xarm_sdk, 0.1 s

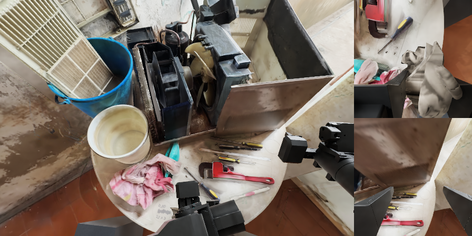R 354 -302 295, 77 0 -64, 1 -100 2, 86. L 138 -18 145, 11 -6 -99, -98 -19 -9, 35. Camera 158 24 728, 45 4 -89, 9 -100 0
right.set_servo_cartesian([354.0, -301.6, 295.0, 178.6, -50.3, 1.8])
right.set_gripper_position(850)
left.set_servo_cartesian([138.0, -18.2, 145.1, -174.6, -4.5, -79.2])
left.set_gripper_position(344)

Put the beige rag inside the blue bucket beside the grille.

right.set_servo_cartesian([354.0, -301.6, 295.2, 178.6, -50.3, 1.8])
left.set_servo_cartesian([160.7, 9.0, 200.1, -167.0, -11.0, -81.3])
left.set_gripper_position(0)
